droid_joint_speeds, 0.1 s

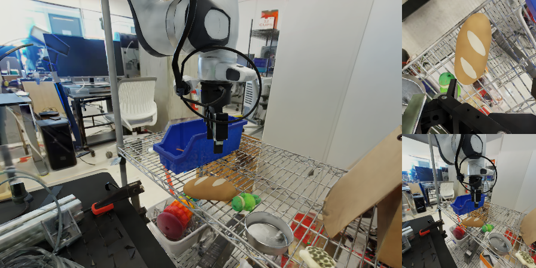R joints 16 23 -4 -126 0 149 41, 547 115 141, 1 -2 -100, 48 88 -1, 89. Camera 226 -239 352, 58 74 -35, 80 -60 4

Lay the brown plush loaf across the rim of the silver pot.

[-0.06, 0.11, 0.01, -0.01, 0.03, 0.09, -0.06, 0.00]
